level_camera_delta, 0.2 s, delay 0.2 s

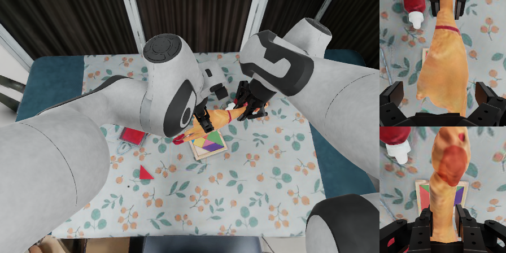R 144 713 366, -39 91 -17, 38 -1 -92, 24. L 24 651 331, 24 97 10, 37 1 -93, 85. Camera 860, -2 91 41, 100 2 0

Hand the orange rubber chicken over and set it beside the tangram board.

R561512505500497500476 L456494505500518506500
